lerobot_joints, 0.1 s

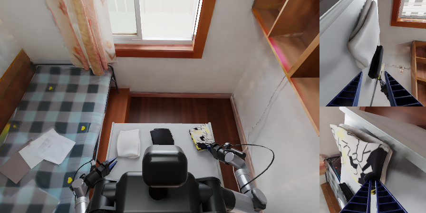R joints 0 -56 10 -85 -95 33 -55, 394 -375 52, 64 28 -71, -62 -35 -70, 10. L joints 19 26 15 -83 119 59 103, 297 294 84, 77 -56 -31, 30 -11 95, 46. Camera -118 -3 1355, 56 -1 -83, -1 -100 1
{"right_j1.pos": 0.3, "right_j2.pos": -56.0, "right_j3.pos": 10.3, "right_j4.pos": -84.8, "right_j5.pos": -94.6, "right_j6.pos": 32.6, "right_j7.pos": -54.6, "right_grip.pos": 10, "left_j1.pos": 19.2, "left_j2.pos": 26.1, "left_j3.pos": 15.5, "left_j4.pos": -83.2, "left_j5.pos": 119.0, "left_j6.pos": 59.3, "left_j7.pos": 103.3, "left_grip.pos": 44}

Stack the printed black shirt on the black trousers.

{"right_j1.pos": 1.0, "right_j2.pos": -58.2, "right_j3.pos": 10.1, "right_j4.pos": -87.9, "right_j5.pos": -93.6, "right_j6.pos": 32.4, "right_j7.pos": -50.9, "right_grip.pos": 0, "left_j1.pos": 19.2, "left_j2.pos": 26.1, "left_j3.pos": 15.5, "left_j4.pos": -83.2, "left_j5.pos": 119.0, "left_j6.pos": 59.3, "left_j7.pos": 103.3, "left_grip.pos": 43}
